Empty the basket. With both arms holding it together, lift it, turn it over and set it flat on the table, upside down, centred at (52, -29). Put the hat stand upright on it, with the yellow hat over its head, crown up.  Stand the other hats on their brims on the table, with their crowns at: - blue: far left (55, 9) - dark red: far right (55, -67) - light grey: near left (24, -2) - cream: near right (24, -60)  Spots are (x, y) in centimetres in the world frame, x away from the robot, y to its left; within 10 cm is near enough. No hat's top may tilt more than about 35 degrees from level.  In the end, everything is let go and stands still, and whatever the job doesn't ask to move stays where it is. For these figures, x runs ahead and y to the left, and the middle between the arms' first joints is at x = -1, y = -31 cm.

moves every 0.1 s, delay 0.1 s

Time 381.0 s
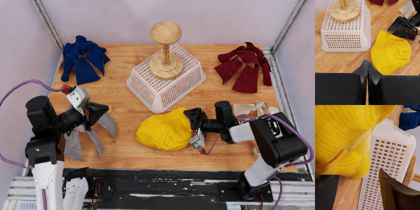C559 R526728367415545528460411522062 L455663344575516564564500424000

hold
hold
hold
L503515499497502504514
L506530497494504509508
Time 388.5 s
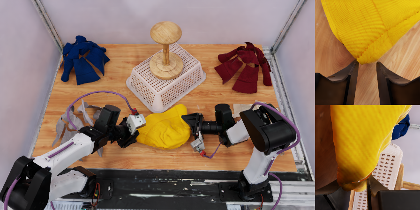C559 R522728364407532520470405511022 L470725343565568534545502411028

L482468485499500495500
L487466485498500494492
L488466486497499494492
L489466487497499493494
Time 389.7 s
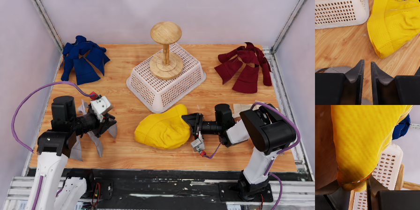C559 R522728364407532520470405511022 L457685344572541555558506419010

L499462495503498485500
R501486499499500499490 L498453497505497483490
R503471498498501498490 L498445498507497481490
R504455499 L499457499506498484495
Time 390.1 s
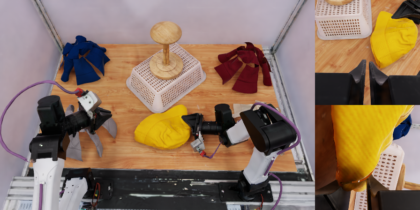C559 R522728364408533520469406513022 L455672344574528562563504423002

R504446500500502499490 L502472498503501489500
R505449500498502498490 L505490497500503494500
R507454498495503497490 L504498498498502496500
R510457493492505497490 L502500499498501497500
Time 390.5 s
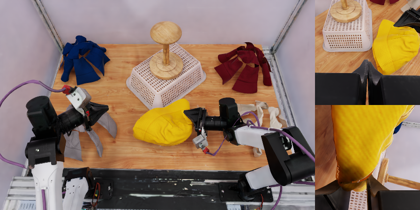C559 R523712363408534522468406512022 L455663344575517564564503424000

R513457490490508497490 L501501499498501498500
R511468492490508498490 L501503499
R513469489487511499490 L500503500
R514470485484514500490 L499503501
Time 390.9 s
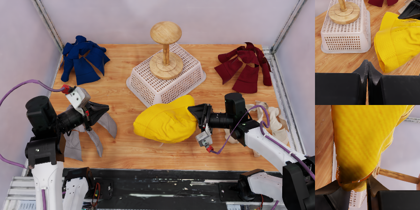C559 R526700359411537525467408518022 L455662343576515563564501423000

R512471485485514500490 L499504501
R513462483486515502490 L499504501
R514462482484516502490 L500504501
R514469484484516502490 L500504501
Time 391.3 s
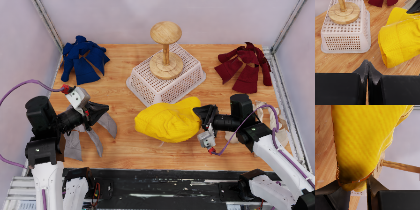C559 R530692353414541531469411533022 L455662343576515563564501423000

R515466482484517502490 L500504501
R514468482485518503490 L500504501
R514470485486517503490 L500503501
R511472489484516505490 L500503500
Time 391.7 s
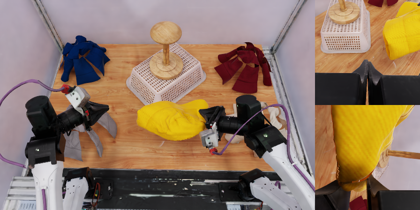C559 R534684347419546537475416548022 L455663344576515563564501423000

R510476493481516507490 L500503500
R507479497477515510490 L500502500
R504481498476513512490 L500502500
R502483499475512513490 L499502500
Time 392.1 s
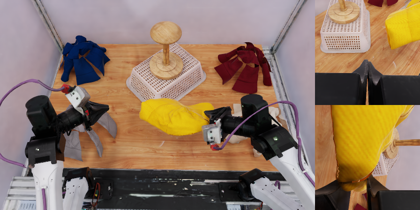C559 R537679343422549539486425565022 L455663344576515563564501423000

R499483499474511514490 L499502500
R497481498475510515490 L499502500
R495479498475509516490
R495478498476509516490
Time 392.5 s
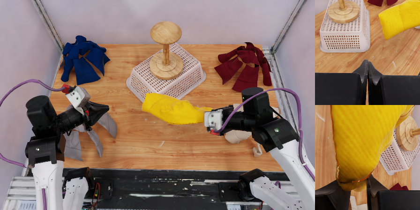C559 R538679343423553535502447585022 L455663344576516563564500423000

R495477498476508516490
R494479498476508515490
R494479498475508515490
R493479498475508514490
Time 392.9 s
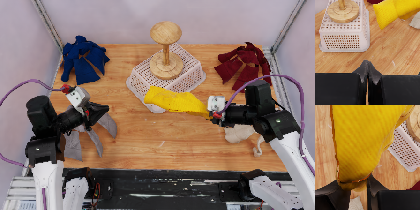C559 R538678343422554532514466593022 L455663344576516563564500423000

R493479498475509514490
R493479498475509514490
R494480498475509514490
R494479499475509513490
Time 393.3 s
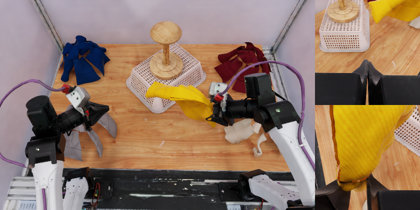C559 R538676342421555526526492596022 L455663344576516563564500423000

R494479499475509513490
R494480499483506511490
R495482499490503509490
R495483499496500507490
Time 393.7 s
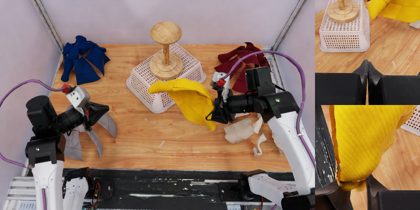C559 R538675342420556522536515592022 L455663344576516563564500423000

R495483501499499507490
R495483503501499506490
R495483503502499506490
R495485503502499505490
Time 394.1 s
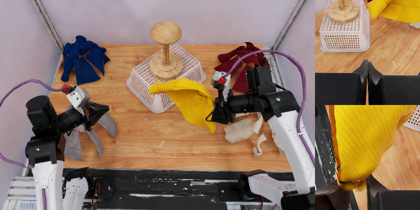C559 R538674341419555521536520591022 L455663344576516563564500423000

R496490502502499504490
R498495502
R499498503
R500500504
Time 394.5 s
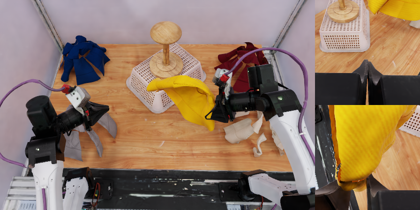C559 R537671341417552520535521591022 L455663344576516563564500423000

R500500503
R500500503
hold
hold
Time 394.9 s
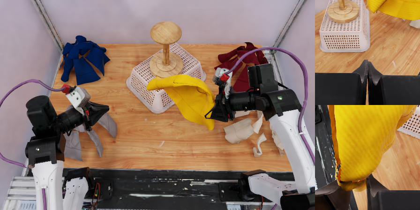C559 R536670342416551520535520592022 L455663344576516563564500423000

hold
hold
hold
L515504501500503499500
L529507502500506499500
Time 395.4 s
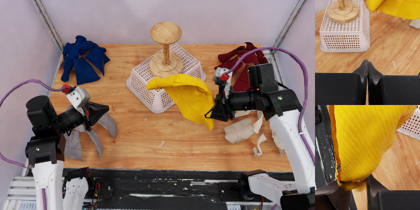C559 R536670342416551521535520592022 L455663344576516563564500423000

L541510503501509499500
L544506506502508498500
L541502512504505497500
L541502515504504496500
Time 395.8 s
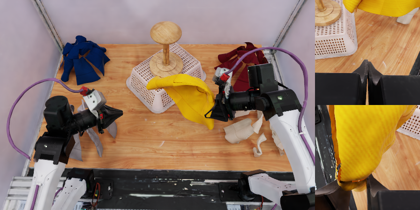C559 R536670342416551521535520592022 L468669342584518551552499414000

L540501522503506496500
L539498527504509495500
L529492525505507495500
L525488527505511495500
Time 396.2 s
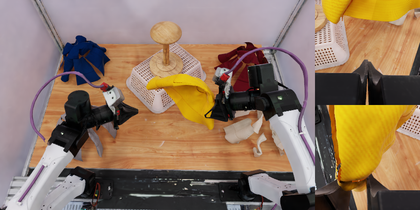C559 R536670342416551521535520592022 L479674347588519543544497410000

L523480526507516494500
L521473528508515493500
L519470529510511494500
L517473525510508495500
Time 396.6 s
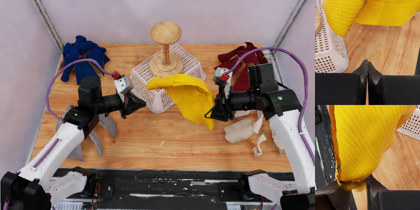C559 R536670342416551521535520592022 L485678357592521534536491407000

L516469522512506495500
L518470525511505495500
L519475525509504496500
L520477524508504496500
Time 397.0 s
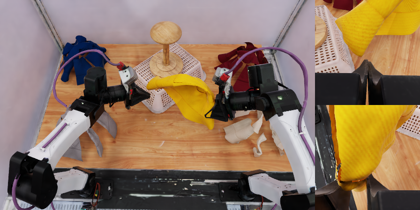C559 R536670342416551521535519592022 L489677365593519532534493406000

L521476524508503496500
L523476523508503496500
L526476522508503496500
L526476523508502496500
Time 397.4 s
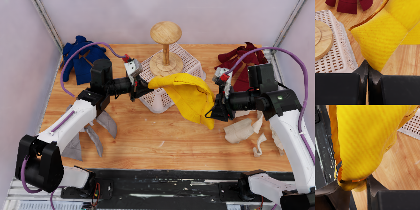C559 R537670342417551521535519592022 L493677373593519531533493406000

L527476523508502496500
L527474521508502496500
L526473518508502496500
L523473514507502495500
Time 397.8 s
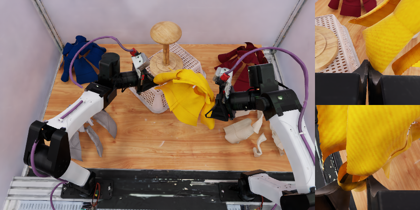C559 R537671342417551522536519591022 L498678380593519531533494406000

L519474508507502495500
L518474506507502495500
L518474504506503495500
L519473505506503495500
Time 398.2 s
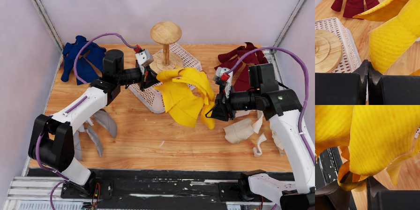C559 R537671343417551522536519591022 L500678384593519532534495406000

L520473505506503495500
L520474505506503495500
L519474504506503495500
L517474502506503495500
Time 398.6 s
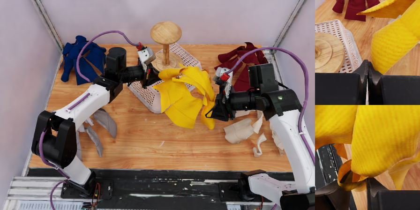C559 R537671342417551522536519591022 L502678386593519532534495406000

L515474499506503495500
L514474498506503495500
L514474497506503495500
L514474497506504495500
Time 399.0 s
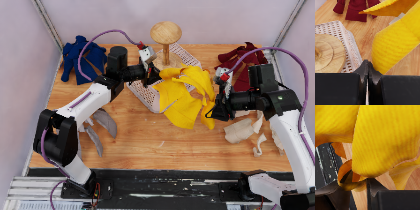C559 R537671342417551522536519591022 L502678387593519533534496406000

L514474497506504495500
L512476497505503495500
L509483496504503496500
L506490496502503498500
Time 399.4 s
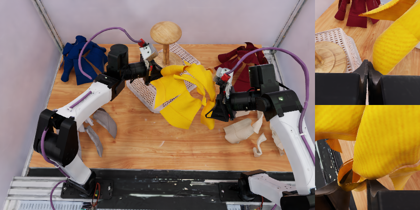C559 R537670342416550522535519592022 L505673388593515533533498406000

R500502501 L504493496
R501502502 L503495496
R501502502 L503498496
R501502502 L502500495
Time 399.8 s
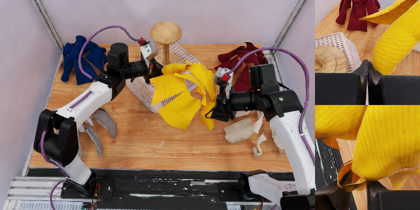C559 R537670342416550522535519592022 L505671388594514533533499406000

R501502501 L502500495
R501502501 L502500496
R501502501 L502500496
R501502501 L501500496
L501500496
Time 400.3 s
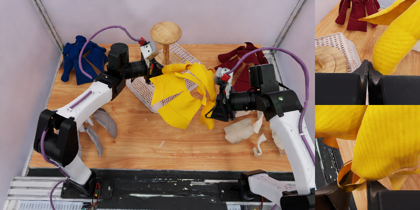C559 R537670342416550521535519592022 L506671388594514532533499406000

L501500497
L501500497
L501499498
hold
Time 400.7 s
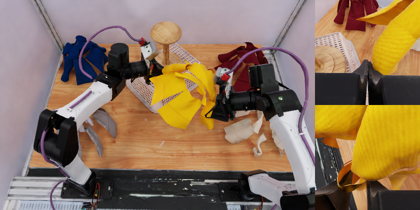C559 R537670342416550521535520592022 L506672387594514531532498405000

hold
hold
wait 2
L485498501
L470497503
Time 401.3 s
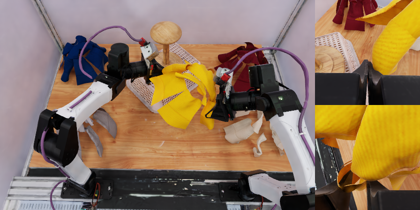C559 R537670342416551521535520592022 L506672387594514530531498405000

L469498503
L457497504
R500498501 L451497503500496501500
R500497501 L455501503499495501500
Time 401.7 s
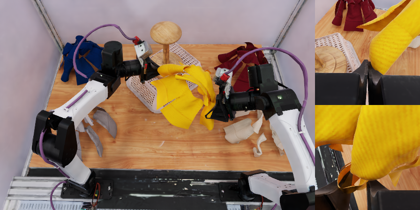C559 R537671342417551520535521591022 L501669386596512526526499404000

R500497501 L451504499498491502500
R499497500 L448509495496487502500
R499496500 L443514494494483503500
R499496500 L440512493494480503500
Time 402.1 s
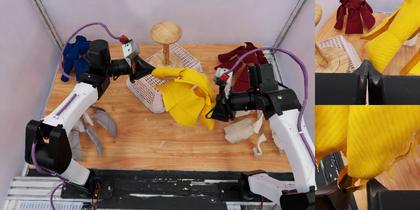C559 R537671342417552521536520591021 L492663382596508525525503403000

R498496499 L440512493493478503500
R498496499 L441516493491476503500
R498496499 L440520493489475502500
R498496499 L440521493488475502500
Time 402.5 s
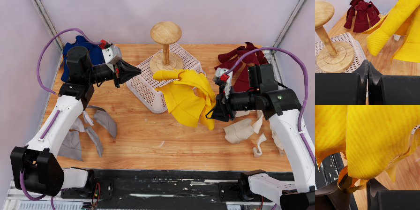C559 R537672342418553521536520591021 L478655374593505536535509407000

R498496499 L439523494487475501500
R498496499 L440523493487475500500
R498496499 L441524492486475499500
R498497499 L445525493485476499500
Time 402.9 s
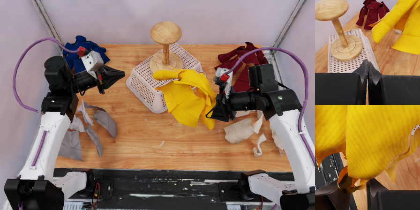C559 R537671342418552522536519591021 L466651369588503547547511412000

R498498499 L455528499485480499500
R498499499 L460530502484481498500
L462532504484482497500
L462531504484482497500
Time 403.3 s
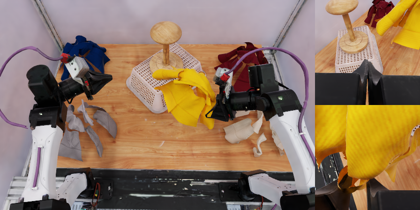C559 R537671342417552522536519591021 L458649364583502555555511417000

L464529504485483497500
L468529505486484497500
L470530507486484497500
L471529508487484497500
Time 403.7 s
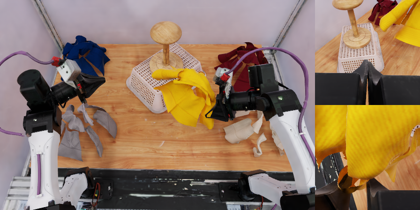C559 R537671342417551522535519591021 L453648361581502559559510420000

L471529508487485497500
L471529509487485497500
L471529510486485497500
L474529511487485497500
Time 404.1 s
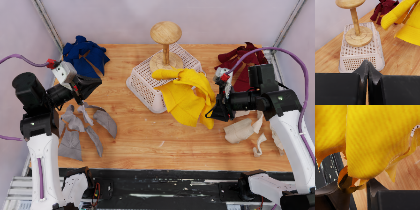C559 R537671342417551522535519592021 L450648359579502561561509421000

L477528512488486497500
L478526512489486498500
L478527513489486498500
L478528514488486498500
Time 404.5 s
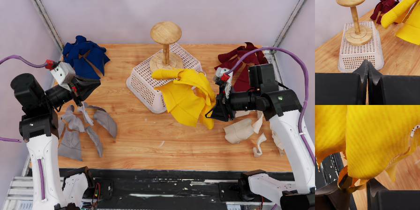C559 R537671342417551522535519592021 L450648358579503562561508421000

L478527515489486498500
L480525514490487498500
L484520511492490499500
L489512508495492500500
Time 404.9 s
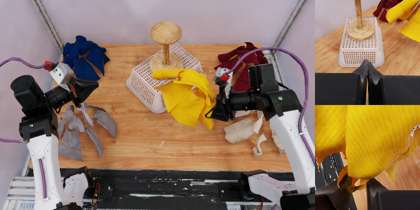C559 R537671342417551522535519592021 L446652360575505566566502425000

L493505506498495500500
L497502504
L499500503
L500498502
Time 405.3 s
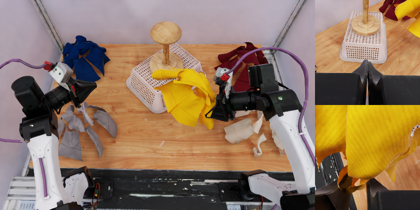C559 R537671342417551522535519592021 L444655361571508570571498429000

L501497501
L501497500
L501496500
L501497500
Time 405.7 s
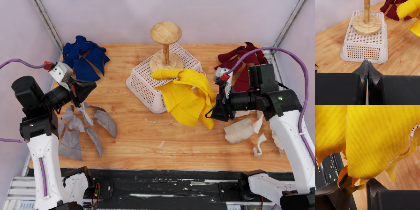C559 R537671342417551522535519592021 L444655362570508571571499430000

L501498499
L502498499
L502499499
L502499499
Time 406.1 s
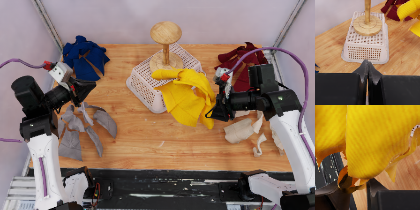C559 R537671342417551522535519592021 L444654362570508571571500430000

hold
L516501496494497503500
L530503493489493507500
L529502492489492507500
L526501493487486510500
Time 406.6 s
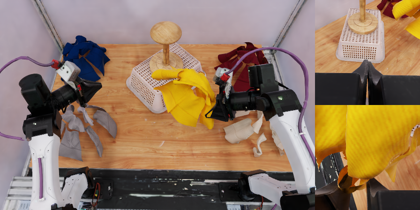C559 R537671342417551522535519592021 L451656361572513568569497427000

L520503495486480512500
L516503497487482510500
L516504497486480511500
L511508502484475512500
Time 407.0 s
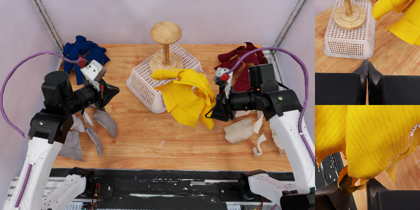C559 R537671342417551522535519592021 L464655356568526568572496430000

L510506502487478511500
L515504500487478511500
L511503501487474512500
L508496500491477510500
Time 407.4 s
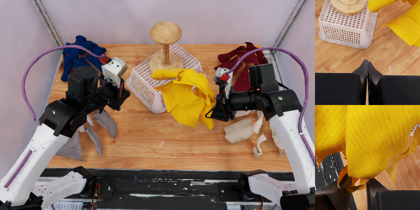C559 R537671342417551522535519592021 L473659355556545570580494440000

L514495498491478510500
L512499499490476511500
L507495500493479509500
L511499507495487507500
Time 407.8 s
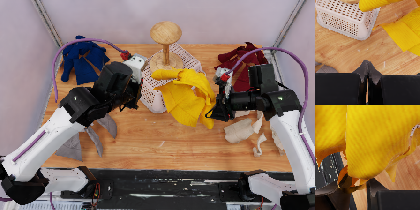C559 R537671342417551522535519592021 L484660354541558570587496452000

L506503516496491507500
L509500528499498504500
L514499537501504502500
L512500537502509501500
